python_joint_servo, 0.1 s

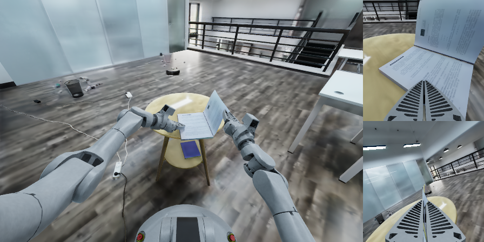R joints -79 -5 0 -106 28 -7 2, 542 -206 168, 99 11 1, 11 -91 -39, 3. L joints 34 15 25 -63 -3 29 -42, 594 17 28, 54 -63 -57, -76 -64 -1, 0. Base. Camera -112 26 584, 81 0 -59, 1 -100 0
right.servo_j([-1.376, -0.089, -0.009, -1.842, 0.494, -0.130, 0.031])
right.gripper.move(0.003)
left.servo_j([0.599, 0.267, 0.437, -1.096, -0.058, 0.500, -0.731])
left.gripper.move(0.000)
base.move(0.000, 0.000, 0.000)

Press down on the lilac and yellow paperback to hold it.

right.servo_j([-1.375, -0.077, 0.026, -1.832, 0.554, -0.145, 0.056])
right.gripper.move(0.001)
left.servo_j([0.599, 0.267, 0.439, -1.092, -0.057, 0.508, -0.732])
